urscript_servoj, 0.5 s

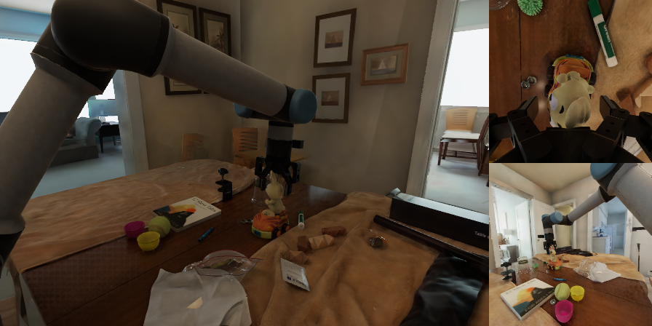R joints -186 -56 75 -101 -92 -20, 685 54 127, -13 -2 -99, 25 -97 -1, 75. Camera 116 -452 419, 64 72 -26, 75 -66 -1
servoj([-3.2465, -0.9769, 1.3039, -1.7669, -1.6028, -0.3535])
rq_move(31)

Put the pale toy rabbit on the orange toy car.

servoj([-3.2447, -1.0066, 1.2369, -1.6728, -1.6073, -0.3511])
rq_move(5)
